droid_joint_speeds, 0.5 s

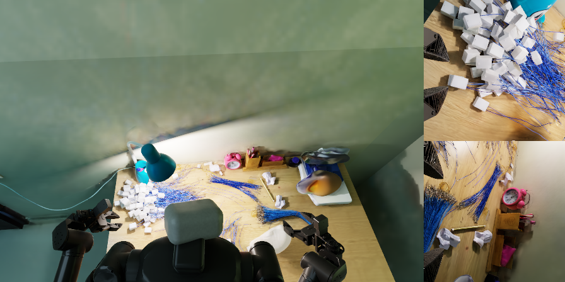R joints 32 -9 -59 -139 -2 44 78, 271 -437 221, 74 34 -58, 40 -92 -2, 92. L joints 43 36 38 -133 -8 35 -77, 256 381 125, 27 -42 -87, -84 -55 0, 35. Camera -106 -42 1388, 56 -1 -83, 1 -100 3

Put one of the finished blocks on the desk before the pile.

[0.00, 0.00, 0.00, 0.00, 0.00, 0.00, 0.00, 0.00, 0.00, 0.17, -0.19, 0.01, -0.11, -0.01, 0.03, 0.64]
